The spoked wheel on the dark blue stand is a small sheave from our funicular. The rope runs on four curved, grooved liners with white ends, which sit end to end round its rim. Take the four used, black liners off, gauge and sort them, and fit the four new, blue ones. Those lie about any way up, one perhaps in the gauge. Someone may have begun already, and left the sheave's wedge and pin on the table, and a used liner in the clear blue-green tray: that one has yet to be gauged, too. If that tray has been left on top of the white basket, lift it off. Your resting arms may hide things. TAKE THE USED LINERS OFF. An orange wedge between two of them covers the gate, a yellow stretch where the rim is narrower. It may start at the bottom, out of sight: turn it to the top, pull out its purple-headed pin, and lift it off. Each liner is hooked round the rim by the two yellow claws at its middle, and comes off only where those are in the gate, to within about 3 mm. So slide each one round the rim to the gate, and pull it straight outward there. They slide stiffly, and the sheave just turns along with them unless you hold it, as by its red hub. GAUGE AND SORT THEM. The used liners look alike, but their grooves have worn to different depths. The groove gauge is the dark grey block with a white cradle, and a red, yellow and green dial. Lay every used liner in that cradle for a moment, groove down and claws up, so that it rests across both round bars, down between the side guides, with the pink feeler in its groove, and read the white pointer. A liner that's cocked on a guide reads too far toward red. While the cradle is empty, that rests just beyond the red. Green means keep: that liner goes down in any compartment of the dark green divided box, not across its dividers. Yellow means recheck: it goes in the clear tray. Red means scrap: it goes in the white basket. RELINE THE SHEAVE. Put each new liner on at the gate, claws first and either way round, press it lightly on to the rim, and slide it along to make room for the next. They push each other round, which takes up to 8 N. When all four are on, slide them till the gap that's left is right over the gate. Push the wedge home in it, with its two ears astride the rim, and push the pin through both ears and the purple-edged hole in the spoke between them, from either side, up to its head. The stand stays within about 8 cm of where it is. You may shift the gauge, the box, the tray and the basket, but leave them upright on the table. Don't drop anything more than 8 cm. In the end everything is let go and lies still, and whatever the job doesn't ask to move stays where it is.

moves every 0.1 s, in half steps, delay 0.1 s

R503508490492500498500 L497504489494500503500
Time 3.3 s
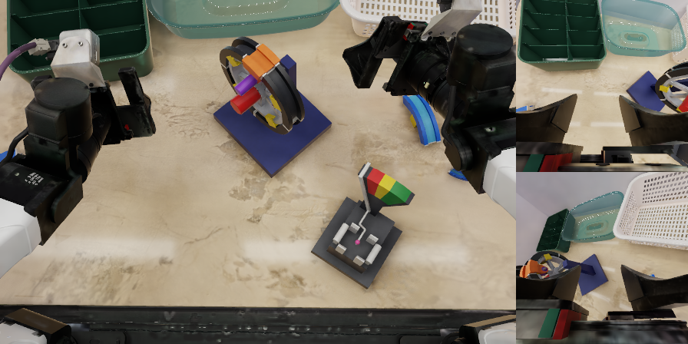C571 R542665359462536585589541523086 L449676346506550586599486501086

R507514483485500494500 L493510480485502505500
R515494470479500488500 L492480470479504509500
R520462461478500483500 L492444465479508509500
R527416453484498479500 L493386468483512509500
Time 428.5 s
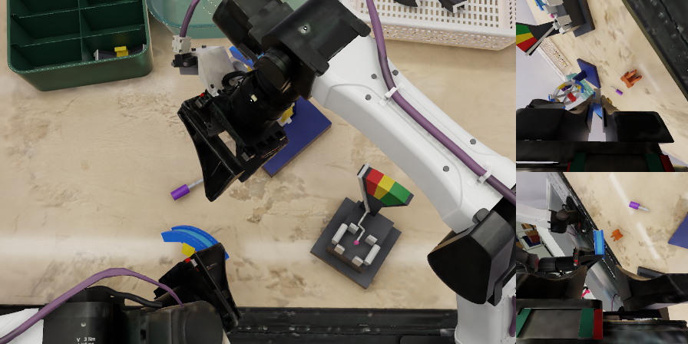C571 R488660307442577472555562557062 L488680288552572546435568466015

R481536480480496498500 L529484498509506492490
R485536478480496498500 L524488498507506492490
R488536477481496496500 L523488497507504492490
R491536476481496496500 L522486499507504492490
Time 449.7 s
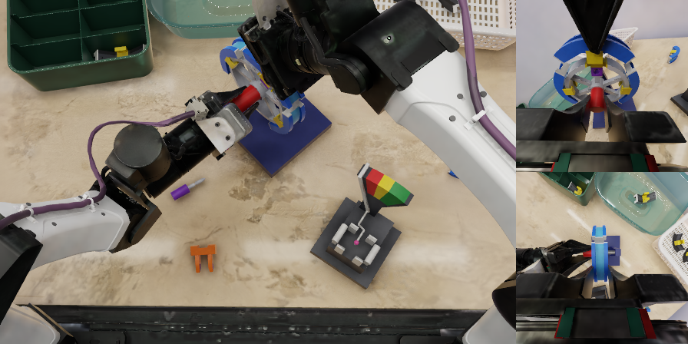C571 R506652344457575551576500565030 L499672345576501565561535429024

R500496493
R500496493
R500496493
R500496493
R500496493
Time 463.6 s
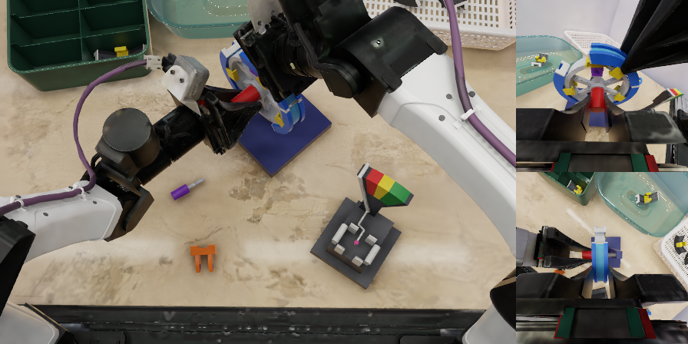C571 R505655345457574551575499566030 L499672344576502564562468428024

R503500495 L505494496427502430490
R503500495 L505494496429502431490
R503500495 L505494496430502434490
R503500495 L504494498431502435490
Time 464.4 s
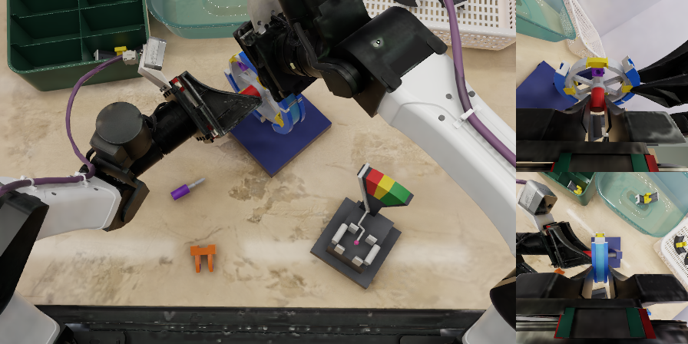C571 R504655345456574551575499566030 L500672344577502564529410467024

R503500495 L497504505481496480490
R502500497 L497504505487496486490
R504500498 L497504505493496489490
R502500497 L497504505493496492490
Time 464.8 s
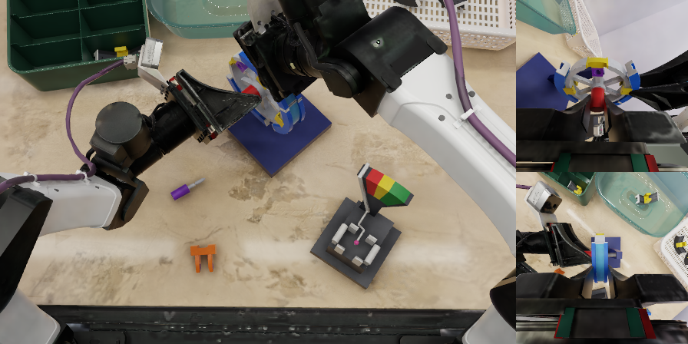C571 R504655345456574551575499566030 L500672344577502563523406475024

R502500497 L497504505495496493490
R502500497 L497504505495496493490
R504500498 L498504503497496494490
R504500498 L498504503
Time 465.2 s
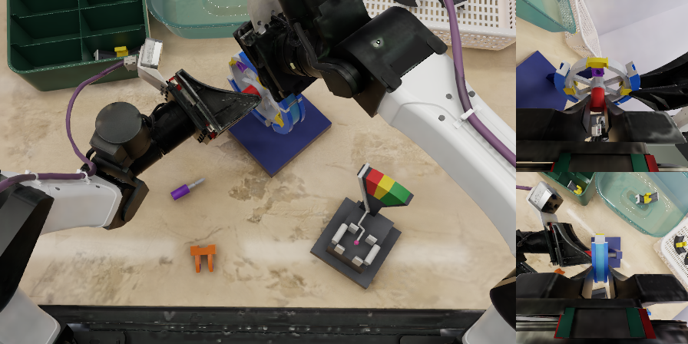C571 R504655345456574551575499566030 L500672344578502563520405478024

R502500497 L498504503
R502500497 L498504503
R502500497 L498504503
L498504503
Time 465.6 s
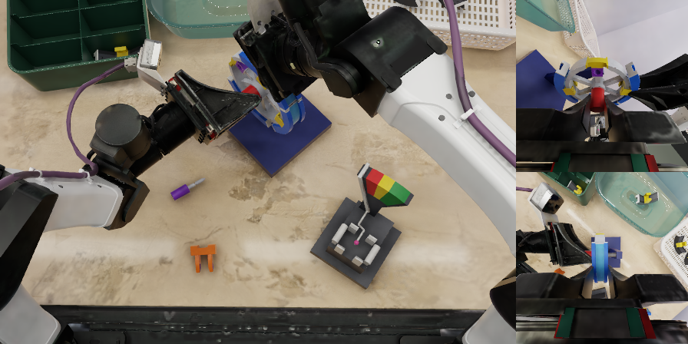C571 R504655345456574551575499566030 L500672344578500563518404478024

L498504503
L498504503
L498504503
L498504503
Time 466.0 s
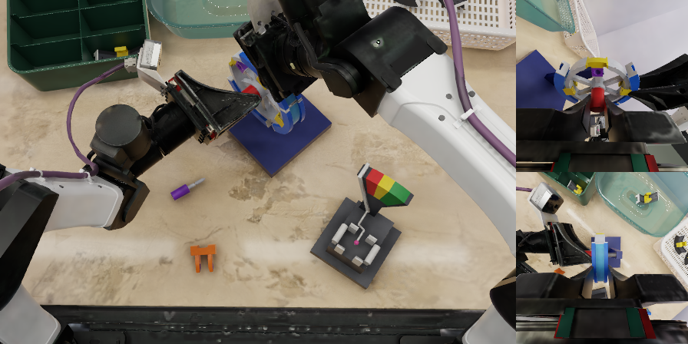C571 R505655345457575551575499566030 L500672344578500563518404478024

L499504502502498501524
R501498498 L500502500500500500524
R501498498500500500523 L501500498500502500522
R501498498500500500523 L508502491499510502500
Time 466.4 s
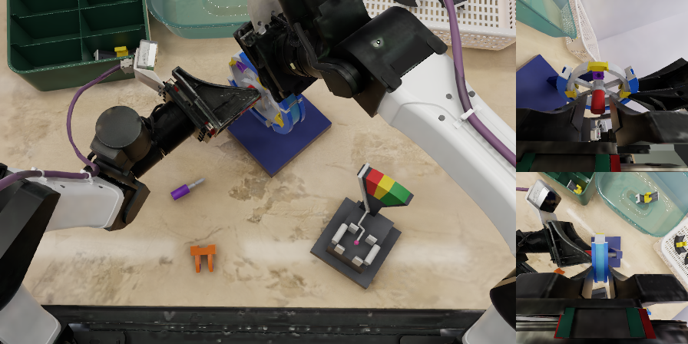C571 R505655345457575550575499566031 L499672346574499567518404478047

R502498501500500500520 L503500479499514502500
R494490510504500505500 L497498468500518500500
R497484505502500504500 L478500450500518500500
R504480498500500500500 L465498433500518500500
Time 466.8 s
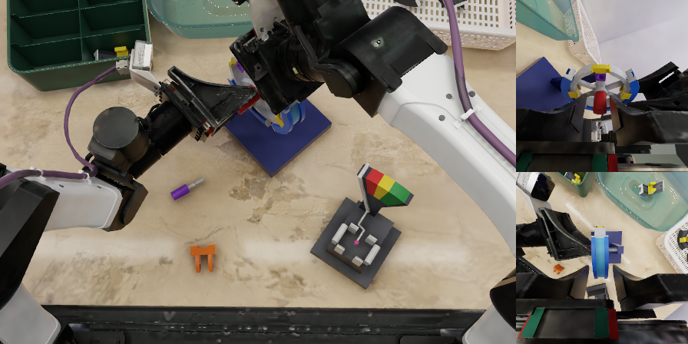C571 R506657343459578547575500566052 L497673346573500568519404479047

R510456490 L463492428500520500500
R513434485 L467494430498520503500
R511420488504500505500 L488510433496530511514
R509418492506500506500 L504530429490540517514
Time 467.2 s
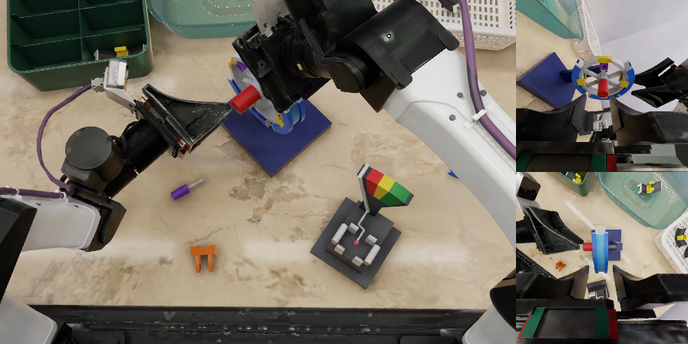C571 R507653341460579547575500566052 L489673340572500569519404480048

R511436493507492504492 L519536430488552528510
R513454494507486504492 L523540428487560534500
R537490492502478497494 L523528432492564534500
R561506487501474494500 L523508440496564530500
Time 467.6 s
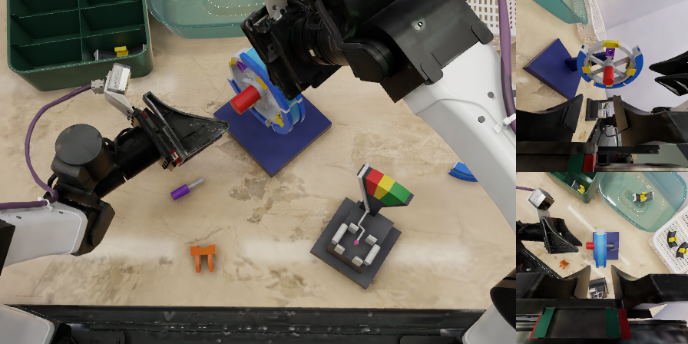C571 R509643340457577548574500567044 L487677334580510559527406480062

R565508484503474495500 L522504446496556523500
R569514480503474495500 L519504444494552522500
R565514480503474495500 L516502445493550519500
R568522482502474492500 L514496448494548518500
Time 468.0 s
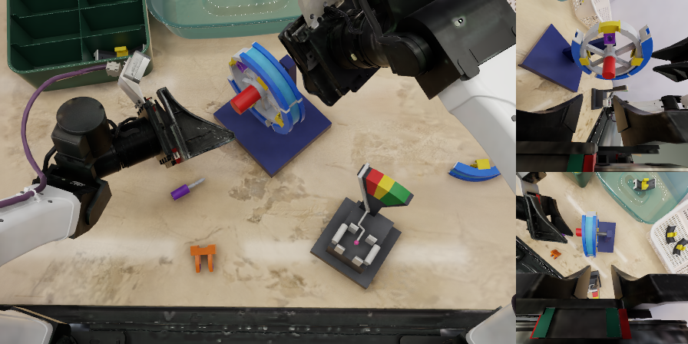C571 R521647338457580542569499572044 L489678332587521545535410474062

R553518489503478495500 L511488453496542511500
R553522489503478495500 L511488449496542511500
R555528485503476495500 L510486446494542510500
R565534484503476495500 L512480447496546511500
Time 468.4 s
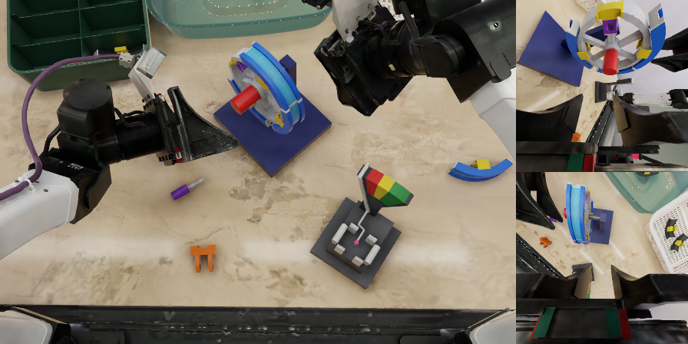C571 R531652337458583538565498576044 L490679330589529535539413471062

R552522491505480496500 L513476450497540505500
R548522493506478497500 L513476445496542507500
R548528493505476496500 L511482442494542506500
R560542488503476495500 L512476443493544508500
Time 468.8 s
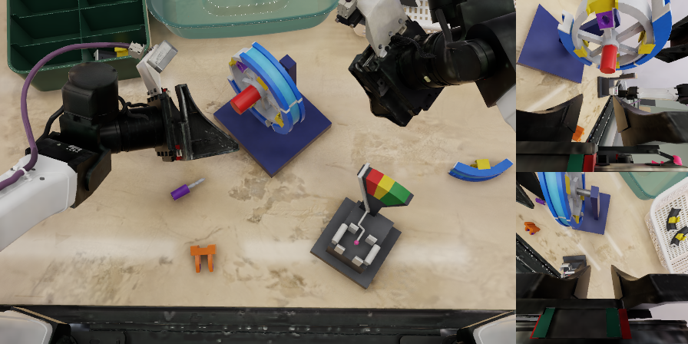C571 R542657335460585534561497579044 L490679329590535527543416466062

R547530495504480498500 L513476445494540503500
R545532494504480498500 L515476446492540502500
R544534496506478497500 L519478447490538501500
R553546492505478496500 L524472451490540501500
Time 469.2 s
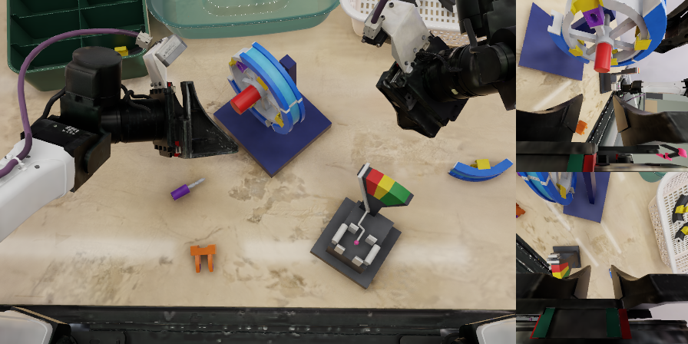C571 R552664333462588530557497582044 L490677329589540521545420460062

R543536497505480499500 L521472452490536497500
R544534504508480498500 L520470454490532494500
R541538505508478498500 L519472455489528491500
R551550504506478497500 L521468459490526490500
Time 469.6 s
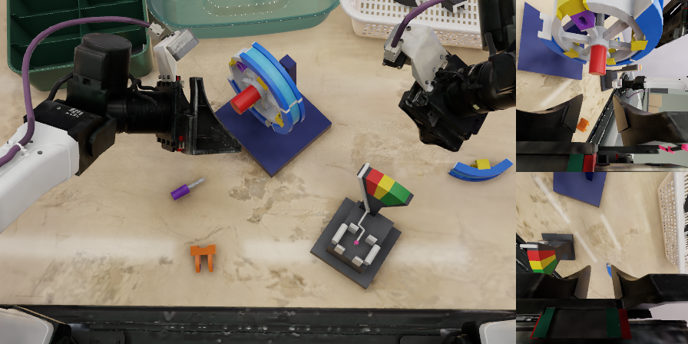C571 R561672331464590525553497585044 L491676329589544516546423456062

R541540505506482497500 L522464462490526490500
R540542507508482498500 L520466461490526490500
R540550507506480497500 L518470457490524490500
R549562503504480498500 L517474454488524489500
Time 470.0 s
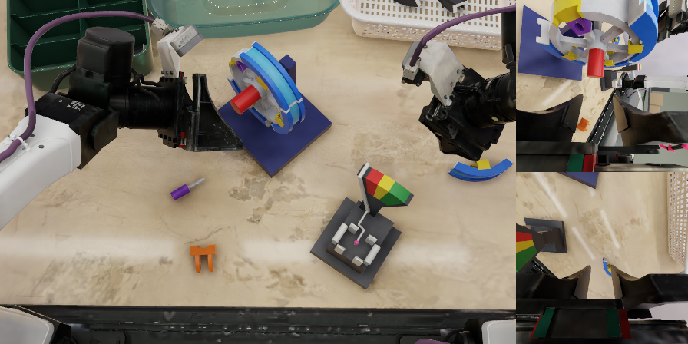C571 R569678329466591523549496587044 L492675330589544514546424454062

R544552504504484498500 L515474453488522489500
R536548505501486498500 L515474453488522489500
R524544502500488500500 L515474458488520489500
R522542501499490502500 L510476467490516490500
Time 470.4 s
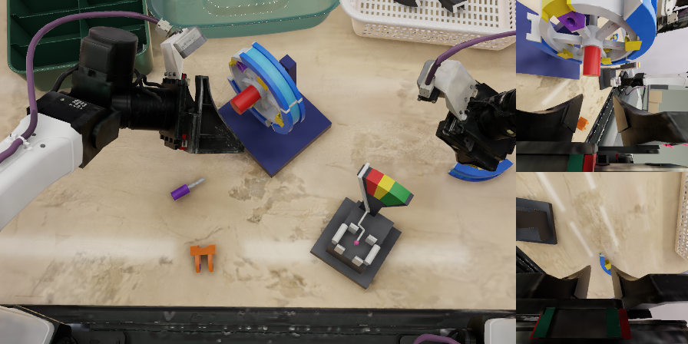C571 R577685328468592521546496589044 L493675328589544511543423454062

R520542498496492502500 L507482476492512491500
R517536498496492502500 L504488481495508493500
R512532500498492503500 L502492489499506495500
R508528498498494503500 L500494496
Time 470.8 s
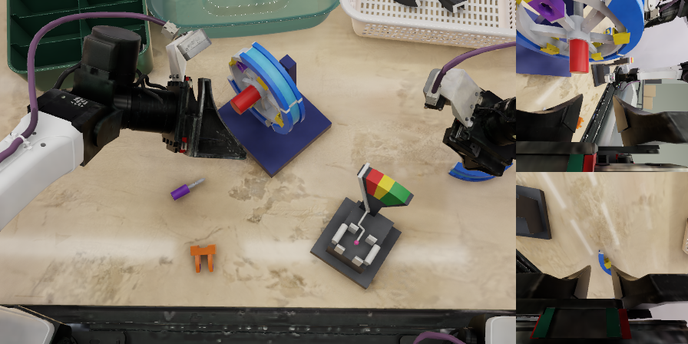C571 R581690327468593518545497589044 L494672324591541504538419455062

R504524500501494503500
R503522499498496503500
R504524498497496505500
R506526494495498504500
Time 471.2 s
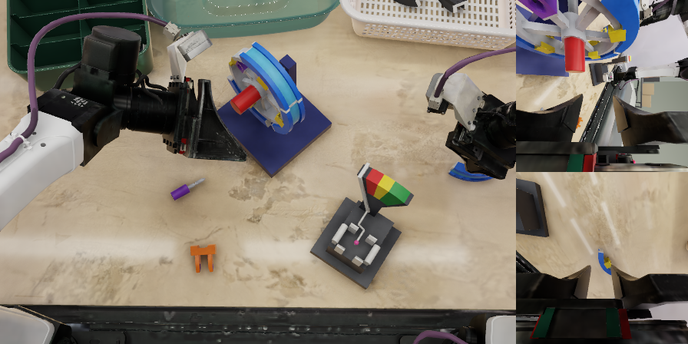C571 R582691327469593518544498590044 L494672324592540503536419454062

R503524495495498504500
R498520496498496503500
R496516500498494503500
R496514500500496504500
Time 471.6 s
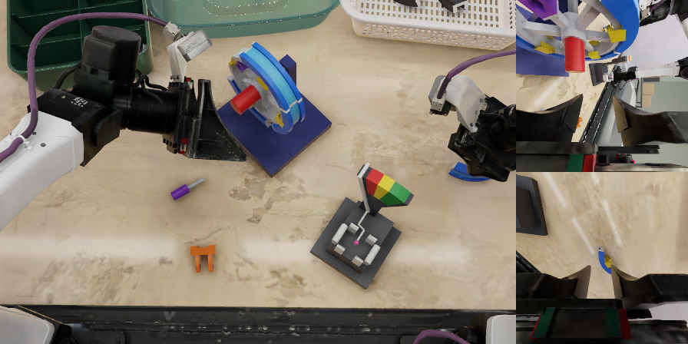C571 R583693326469593517545499589044 L494672324592540503536419454062

R496512500500496504500
R496512500500496504500
R496512500
R496508500
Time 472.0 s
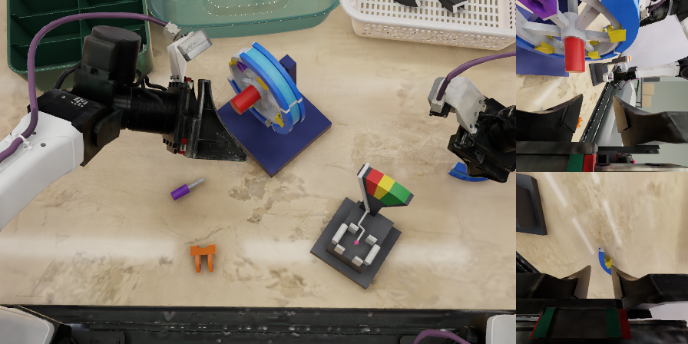C571 R583693326468593516545500589044 L494672324592540503536419454062

R496504502
R496500502
hold
hold
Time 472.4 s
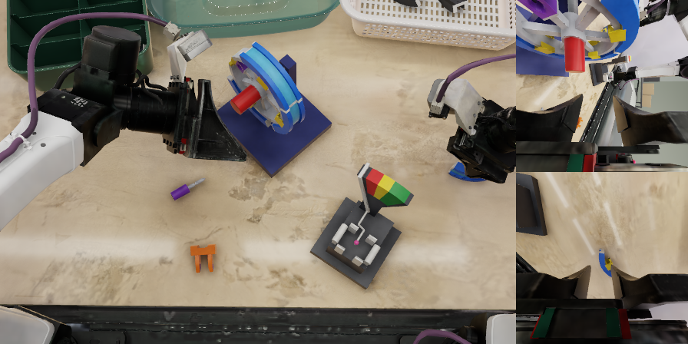C571 R583695326467593516544500590044 L494672324592540503536419454062

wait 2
R503504506501500498500
R504508514504500498500
R505528519506500497500
R506544522506500497500
